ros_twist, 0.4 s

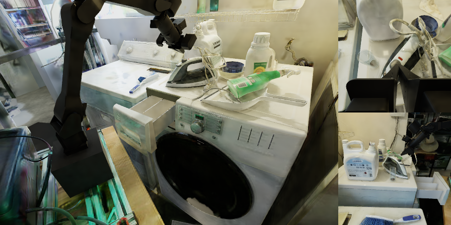R 519 170 172, 62 20 -76, 31 -95 0, 0. Camera 97 -487 358, 37 75 -55, 87 -49 -7

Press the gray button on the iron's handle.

twist: {linear: {x: 0.010, y: 0.008, z: -0.016}, angular: {x: 0.00, y: 0.00, z: 0.00}}
gripper: {position: 0.001}
